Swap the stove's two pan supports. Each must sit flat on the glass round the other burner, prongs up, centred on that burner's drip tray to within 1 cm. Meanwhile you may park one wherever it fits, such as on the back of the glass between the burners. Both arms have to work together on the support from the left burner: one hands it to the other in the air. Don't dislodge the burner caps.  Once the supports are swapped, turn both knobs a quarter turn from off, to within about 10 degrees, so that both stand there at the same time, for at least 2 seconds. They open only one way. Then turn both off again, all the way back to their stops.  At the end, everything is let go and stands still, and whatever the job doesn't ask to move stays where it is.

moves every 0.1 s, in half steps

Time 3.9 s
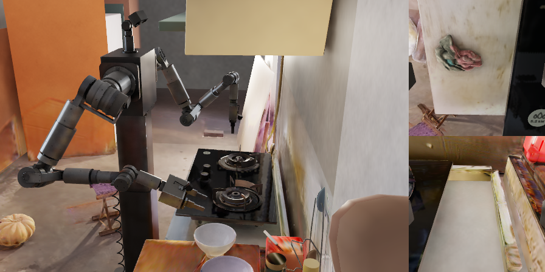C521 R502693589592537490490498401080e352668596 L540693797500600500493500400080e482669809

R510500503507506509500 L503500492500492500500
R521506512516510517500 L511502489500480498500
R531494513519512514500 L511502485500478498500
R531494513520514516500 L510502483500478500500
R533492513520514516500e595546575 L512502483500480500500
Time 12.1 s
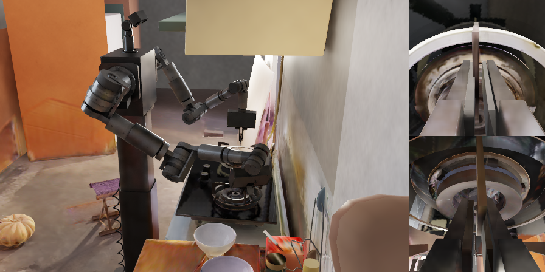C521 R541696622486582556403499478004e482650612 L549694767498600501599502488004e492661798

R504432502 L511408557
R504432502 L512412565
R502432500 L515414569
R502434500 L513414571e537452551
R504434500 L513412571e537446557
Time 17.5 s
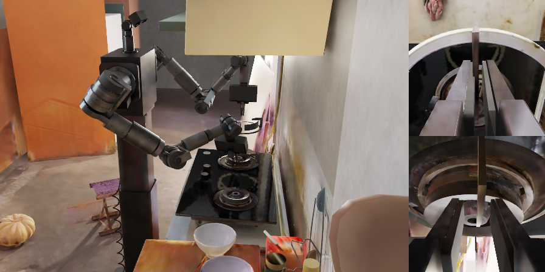C521 R539704725518583553405500533020e464664637 L552667789499600501599501488004e503648810

R498500498500500500508
hold
hold
hold
R495476486
R489454471
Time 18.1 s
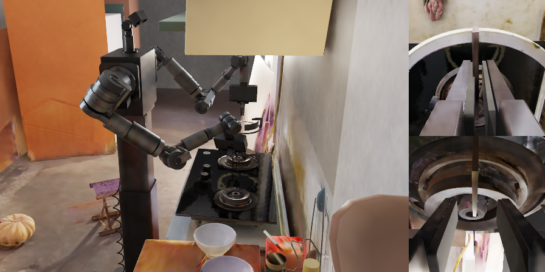C521 R537700723518583553405500532024e465664636 L552667789499600501599501488004e503648810

R494444452500500500495e521502450
R494440438500500500495e526500439
R499440426
R497438430
R496440432
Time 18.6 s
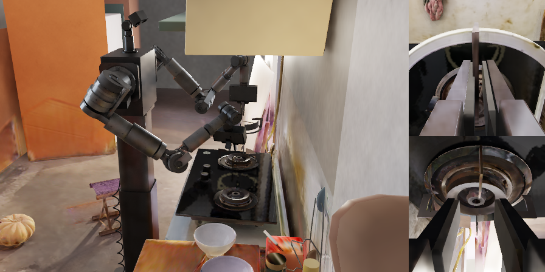C521 R534684707517583553405499532021e469664624 L552667789499600501599501488004e503648810

R496438434
R496438434
R496438434
R494438432
R496438434
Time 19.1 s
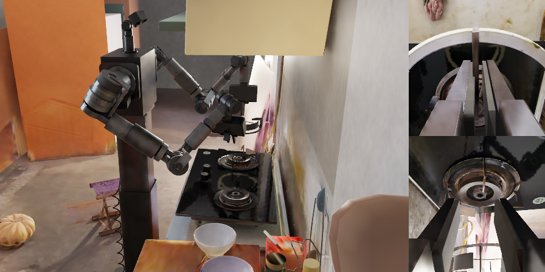C521 R532668690517583553405499532021e474661616 L552667789499600501599501488004e503648810

R500464462
R503490490
hold
hold
hold
L503512470498504500497e498504484
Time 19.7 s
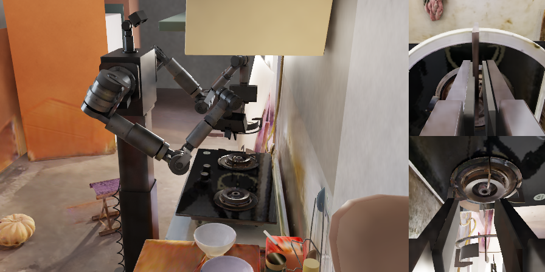C521 R533664686519582553406500533021e476659614 L552667788499600500599501488004e503648808

L510542395498512502497e499510444
L507570317500522504498e497510400
L491578276500528502498e491508378
L478568291500528498498e485504385
L477540358500520498498e487500421
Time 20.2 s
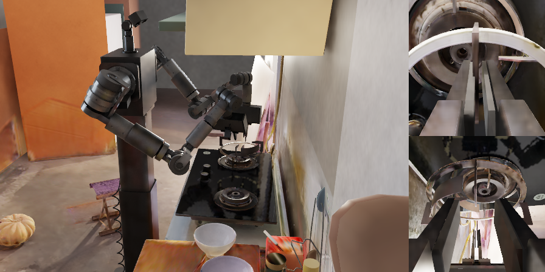C521 R533664686519582554406500533021e476659614 L552684742499600500595501468004e502649786

L486514441500508500498e495498466
L497502488
hold
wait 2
L495478490500498500497
L490458479500496500497
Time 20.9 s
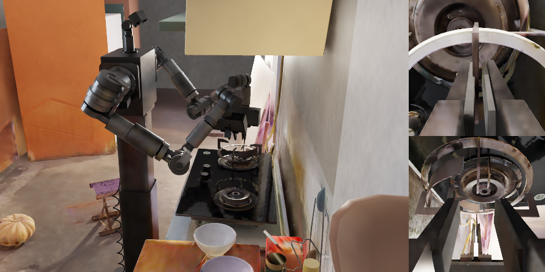C521 R533664686519582554406500533021e476659614 L550682737499600501595501468004e502648782

L489450473500496500497
L489448471500496500497e528460499
L491446467e533452507
L495442472
L494454474
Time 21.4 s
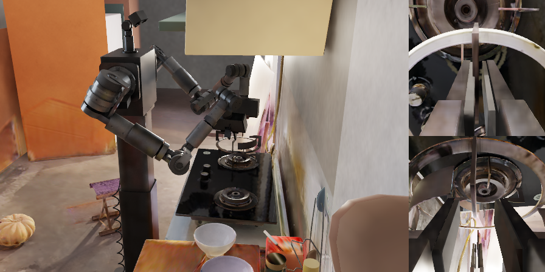C521 R533664686519582554406500533021e476659614 L547669730499600501595501470004e507639778

L494468478e520466504
L497480486e522468522
L504486498
L502492500
Le505494508
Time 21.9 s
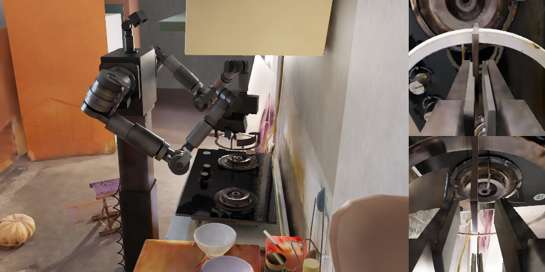C521 R533664686519582554406500533021e476659614 L546665726499600501595501470004e510634779

Le505496510
hold
hold
R500500500500500500480
R502500500500500500480
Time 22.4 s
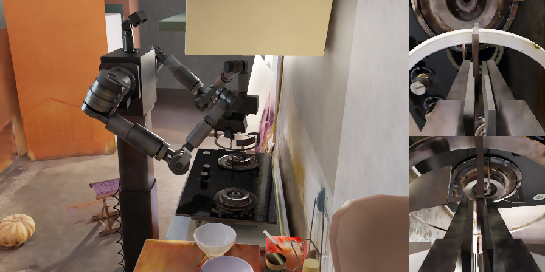C521 R533664686519582554405500533004e476659614 L546665726499600501595501469004e510633779

hold
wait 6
L500500500500500500521
L500500500500500500521
L500500500500502500508
hold
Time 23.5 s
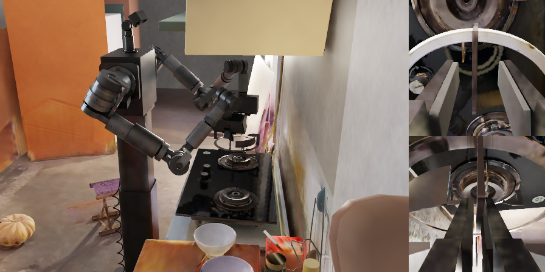C521 R532665687518583553405500532004e475660614 L546665726499600501595501470024e511633779

hold
hold
L500468500
L500436500
L504434520498500498516e527448528
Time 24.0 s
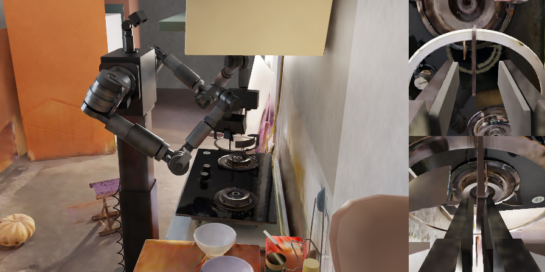C521 R532665687518583553405500532004e475660614 L546657727499600500595501469030e512628780

L508442543498500498516e529452554
L514446563
L511446557
L509446555
L509446553e519454552
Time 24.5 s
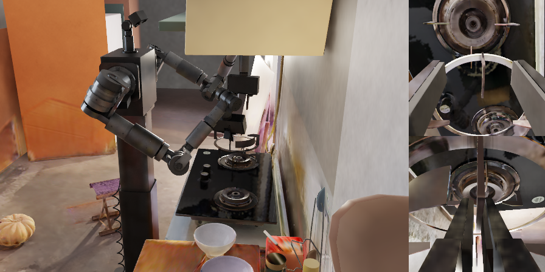C521 R532665687518583553405500532004e475660614 L547642740499600500595501469040e517620789

L507468529e514464541
L507490515
hold
hold
R504514474e492510481
R513548404502500502497e472530432
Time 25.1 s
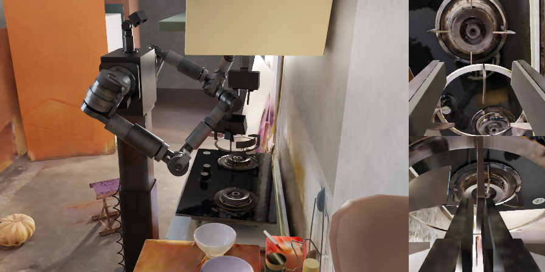C521 R533667682518582554405500531004e473661609 L549639744500600500595500470040e519615794

R517586322503502506497e442546377
R506608262501506506497e415550341
R486602246498506500497e398538335
R473580274496506498497e400522359
R474548348496504500497e433506410
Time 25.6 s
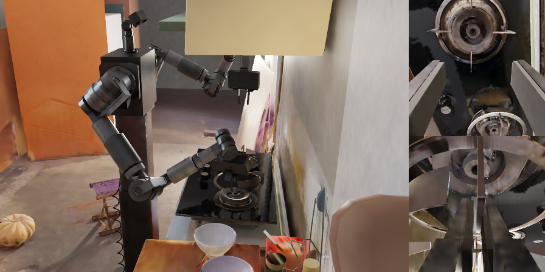C521 R531689627518583553405500532004e454670576 L549639744500600500595500470040e519615794

R486522437e472500462
R497504486
hold
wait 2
R502528502e488508503
R502580502e464522505
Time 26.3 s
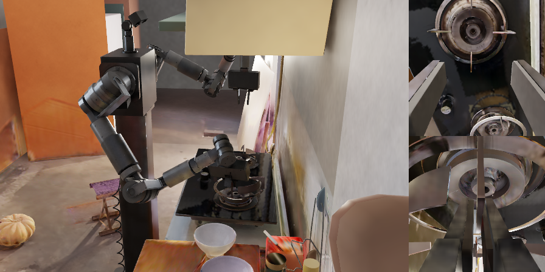C521 R532693623520582553405502532004e450671572 L549639744500600500595500470040e519615794

R496592500e458524506
R490552499e476514504
R494512501
hold
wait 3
R498506500
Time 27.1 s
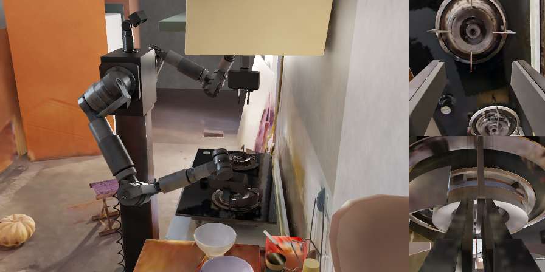C521 R530704622518583553405500533004e444674573 L549639744500600500595500470040e519615794

R498510502
R498508502
R498506500
R498506500
R498504500
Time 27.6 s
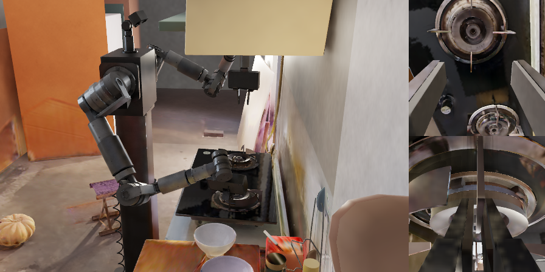C521 R529706623518583553405500533004e443674573 L549639744500600500595500470040e519615794

R500502500500500500521
R500502500500500500521
R500500500500500500508
hold
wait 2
R495478484
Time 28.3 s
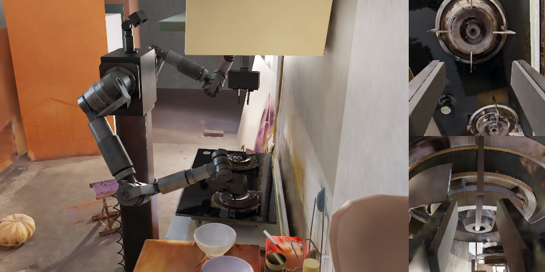C521 R529705623518583553405500532024e444674572 L549639744500600500595500470040e519615794

R489454471
R491440465498502500531
R493436465498502500531
R495432466500500498511
R493432465
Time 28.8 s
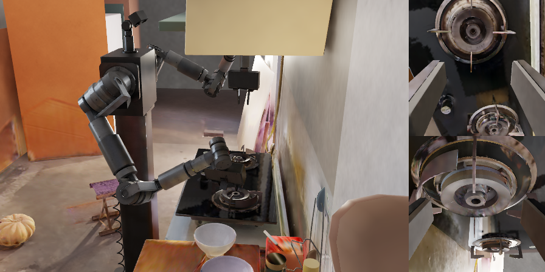C521 R526689615517583553405499532055e447670567 L549639744500600500595500470040e519615794

R498462478
R503490494
hold
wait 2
R498506516500500504500e507502507
R492520559497496512500e523506532
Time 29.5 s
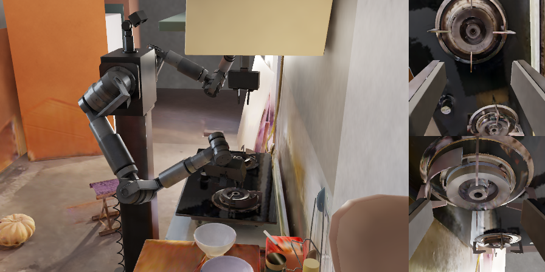C521 R526686615517583553406498533055e450668568 L549639744500600500595500470040e519615794

R481534614492492521500e544508564
R469540662486490525500e559506595
R455538685478488524500e567500616
R442530692468486521500e571490632
R435518683461486514500e569478638
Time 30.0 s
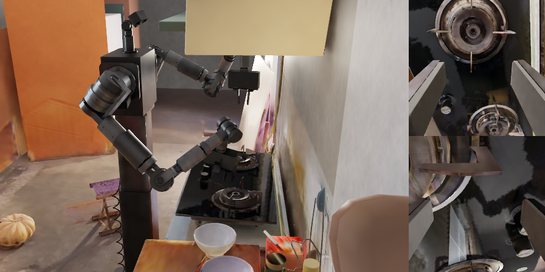C521 R514697657493594533406483530055e464668594 L549639744500600500595500470040e519615794

R435506663460486502500e559470637
R442498634461490492500e544466626
R453492603465492487500e534464607
R465490574473494487500e522468582
R480490544485496489500e511480551
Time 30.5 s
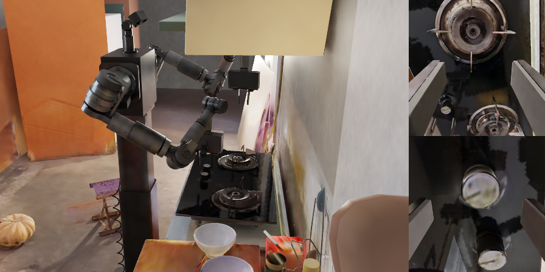C521 R501697685498600503404498528055e474661620 L549639744500600500595500470040e519615794

R494494519495498494500e504492520
R498498504
hold
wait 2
R502512498
R502524496
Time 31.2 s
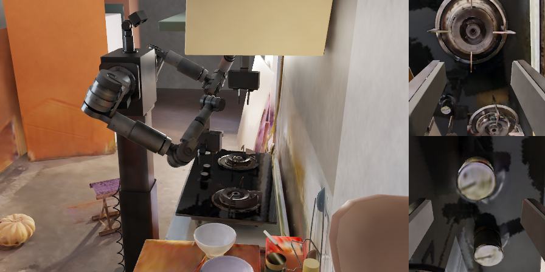C521 R501697686500600501404500528055e474661623 L549639744500600500595500470040e519615794

R499528494e471526509
R499530494e463530516
R494530501
R494528499
R498524496e473518509
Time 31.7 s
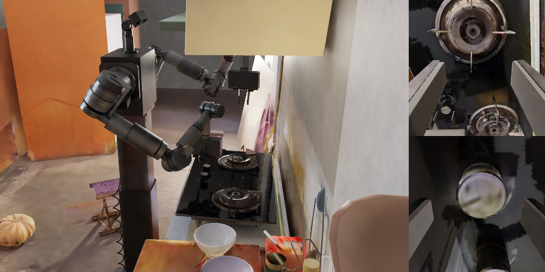C521 R502705685501600501404501528055e468666623 L549639744500600500595500470040e519615794

R498524498e469520515
R494528503
R496528502
R498528500
R498522498e477512510
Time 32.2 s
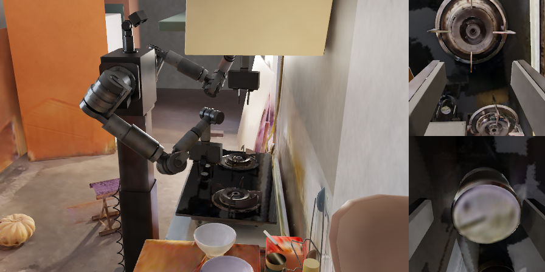C521 R502712684501600501404501528055e463669624 L549639744500600500595500470040e519615794

R498514498498500500495e477512514
R496510504500500502495
R498504502502498502495
R498500500500500500495
R500500500500500500495
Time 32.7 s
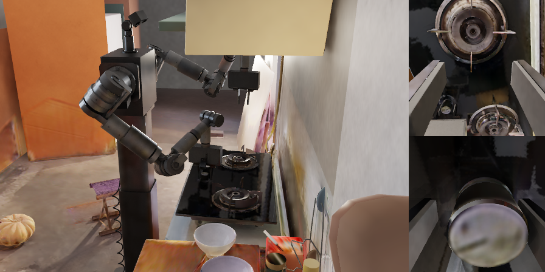C521 R502714684500600500404500527049e461671625 L549639744500600500595500470040e519615794

R500500500500500500495
R500500500500500500495
R500500500500500500495
R500500500500500500495
R500500500500500500495
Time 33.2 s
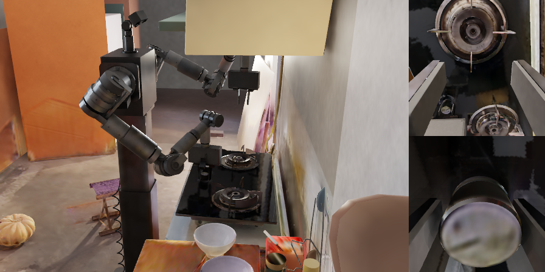C521 R501714685500600500404500527042e460671625 L549639744500600500595500470040e519615794

R500500500500500500495
R500500500500500500495
R500500500500500500495
R500500500500500500495
R500500500500500500495
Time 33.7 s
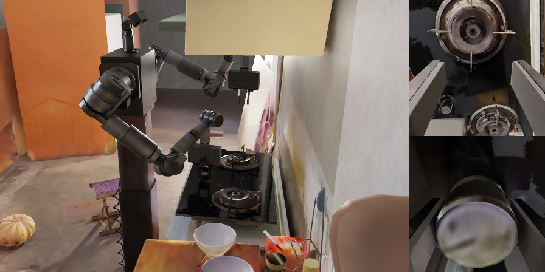C521 R500714685499600500404499527039e460671625 L549639744500600500595500470040e519615794

R500500500500500500495
R500500500500458500507
R500500500500416500500
R504500498500410498500
R506500495500410498500
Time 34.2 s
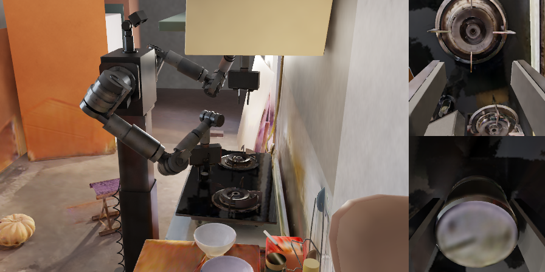C521 R500714685499600501405500469039e466668620 L549639744500600500595500470040e519615794

R506500495498410498500
R506498495498410498500
R504498496500410498500
R506500495500410498500
R506500495498446498500
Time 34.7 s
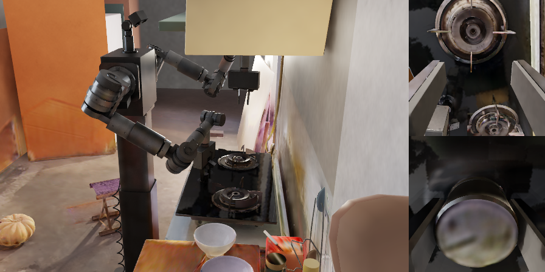C521 R500714685499600501460501408039e474662614 L549639744500600500595500470040e519615794

R506498495498482500500e491508509
R502498500500492500517e485514511
R494502505502500502517
hold
hold
